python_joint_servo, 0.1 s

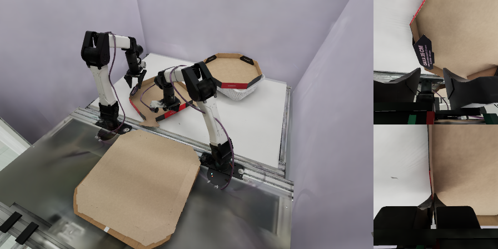R joints 61 124 95 -62 0 -88, 226 34 20, -1 -2 -100, 51 86 -2, 1. L joints 6 100 75 -68 2 -8, 268 326 78, -4 -3 -100, 25 -97 2, 55. Camera -439 -318 735, 61 26 -74, 40 -92 0
right.servo_j([1.064, 2.165, 1.666, -1.089, 0.002, -1.543])
right.gripper.move(0.001)
left.servo_j([0.112, 1.744, 1.312, -1.181, 0.027, -0.141])
left.gripper.move(0.055)

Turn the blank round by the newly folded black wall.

right.gripper.move(0.000)
left.servo_j([0.146, 1.726, 1.328, -1.196, -0.007, -0.116])
left.gripper.move(0.046)
